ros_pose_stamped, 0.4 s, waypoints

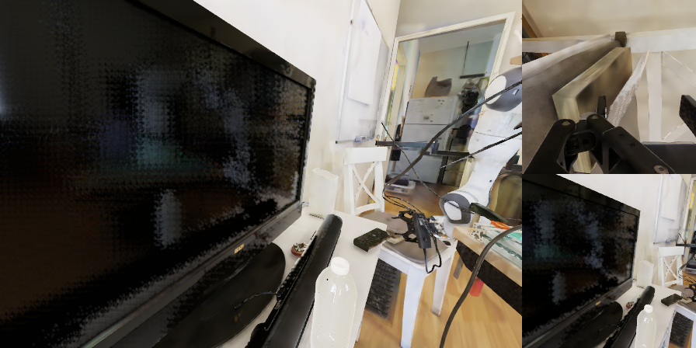R 644 82 -54, 72 54 -44, 40 19 89, 72. Camera -347 527 403, 94 22 -24, 24 -97 3
pose: {position: {x: 0.6442, y: 0.0819, z: -0.0539}, orientation: {x: 0.413, y: 0.741, z: 0.482, w: 0.217}}
gripper: {position: 0.0718}

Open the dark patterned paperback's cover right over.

pose: {position: {x: 0.6588, y: 0.0875, z: -0.0632}, orientation: {x: 0.429, y: 0.738, z: 0.474, w: 0.214}}
gripper: {position: 0.0715}
